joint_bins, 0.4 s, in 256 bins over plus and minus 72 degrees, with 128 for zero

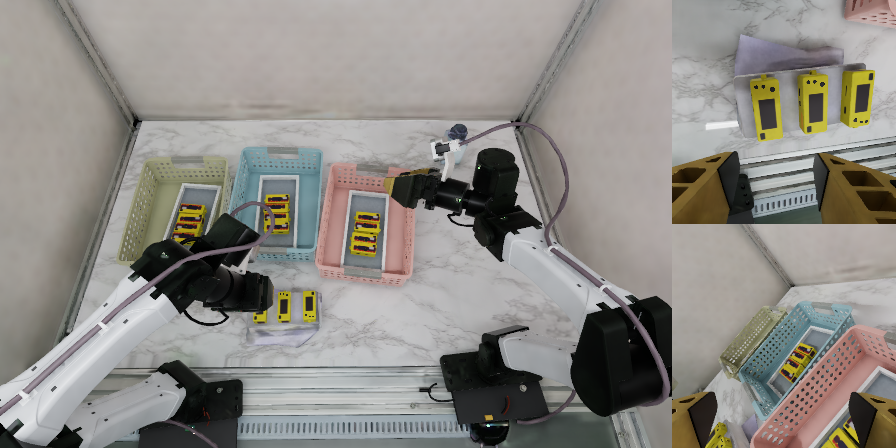R joints 9 68 39 11 -46 25, 331 -136 240, 57 80 -22, 57 -57 -60, 82. L joints -40 61 56 -69 3 -34, 148 161 156, 17 -23 -96, -15 -97 21, 44. Camera -118 41 856, 50 -7 -86, -11 -99 1

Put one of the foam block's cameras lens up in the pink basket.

128 128 128 128 128 128 225 127 139 128 129 126 126 122
